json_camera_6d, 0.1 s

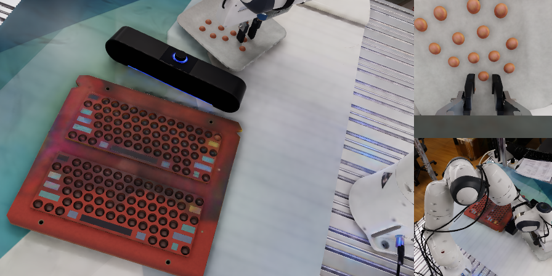R 94 -249 972, -17 48 86, 83 -40 39, 24. Camera 733, 18 -47 -87
{"arm": {"position": [0.094, -0.249, 0.972], "rotation": [-0.528, -0.784, 0.326, 0.832, -0.399, 0.386], "gripper": 0.024}}

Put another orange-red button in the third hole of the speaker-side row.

{"arm": {"position": [0.093, -0.245, 0.980], "rotation": [-0.525, -0.787, 0.324, 0.833, -0.396, 0.386], "gripper": 0.023}}
